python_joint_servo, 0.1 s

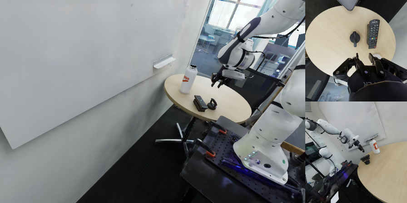R joints -8 7 -39 -148 14 167 -8, 383 327 172, 17 15 -97, -60 80 2, 44. Camera -687 171 581, 72 43 -55, 60 -77 19
arm.servo_j([-0.142, 0.130, -0.685, -2.578, 0.244, 2.912, -0.136])
arm.gripper.move(0.044)

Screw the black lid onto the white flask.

arm.servo_j([-0.245, 0.245, -0.626, -2.493, 0.342, 2.764, -0.290])
